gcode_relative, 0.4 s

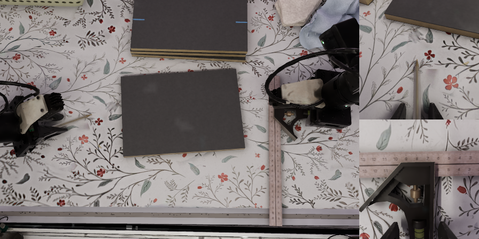R 278 -247 24, 1 24 -97, 100 -4 0, 46. L 251 253 13, 26 -70 -67, -94 -35 0, 24. Camera -7 -1 875, 30 1 -95, 1 -100 -1

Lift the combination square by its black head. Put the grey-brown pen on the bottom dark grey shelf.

T1 G91 G1 X0.0 Y0.0 Z0.4 A0.0 B-0.3 C0.2 S40.7
T2 G91 G1 X-0.8 Y-0.7 Z-0.1 A0.0 B0.0 C0.0 S19.9
